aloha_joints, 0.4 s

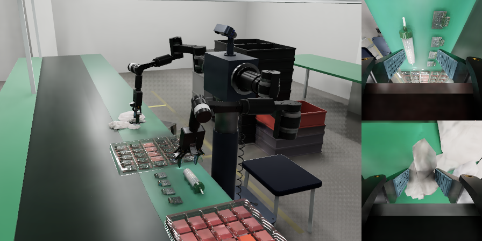R joints -7 19 -93 85 78 21, 448 -457 77, 10 0 -99, 0 -100 0, 53. L joints -2 13 -86 69 -90 82, 418 421 163, -1 -35 -94, 100 -1 0, 67. Camera 914 1670 859, -33 -88 -34, -94 35 0
[-0.041, 0.222, -1.494, 1.208, -1.567, 1.424, 0.79, -0.121, 0.327, -1.617, 1.491, 1.358, 0.372, 0.63]

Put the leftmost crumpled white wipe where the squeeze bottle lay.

[-0.041, 0.222, -1.494, 1.208, -1.567, 1.424, 0.80, -0.150, 0.075, -1.958, 1.456, 1.342, 0.471, 0.59]
